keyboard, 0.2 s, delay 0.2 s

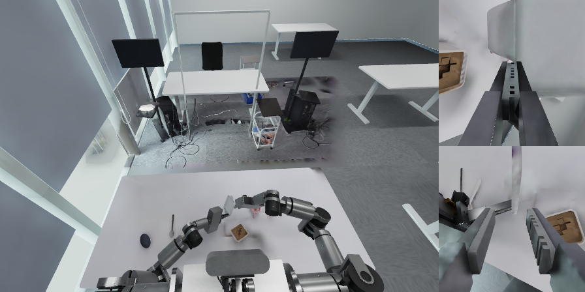R 101 1041 501, -51 84 18, 86 49 16, 23. L 36 1140 495, 73 51 46, 25 -82 51, 1. Camera 1345, -1 72 70, 100 1 0

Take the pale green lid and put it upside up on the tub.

R> a8 f20 l1 x1 L> x1
